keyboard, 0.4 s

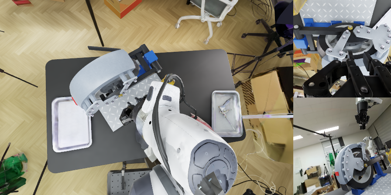R 17 467 62, -23 91 36, -83 1 -56, 25. Camera 904, 13 98 17, 99 -13 0

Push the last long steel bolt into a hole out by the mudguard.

> r1 x1
